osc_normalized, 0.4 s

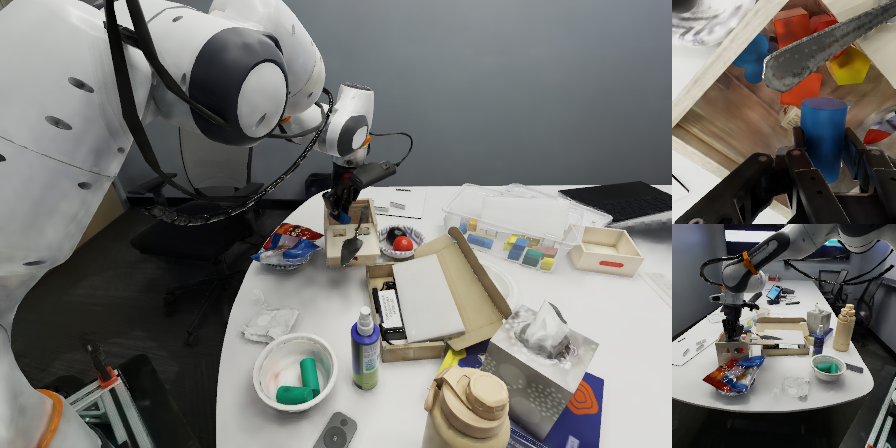R 679 243 129, -4 16 -99, -100 -2 3, 31. Camera 134 -337 602, 57 63 -54, 72 -69 -5

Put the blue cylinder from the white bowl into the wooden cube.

[0.000, -0.004, -0.142, 0.004, 0.006, 0.001, 0.99]
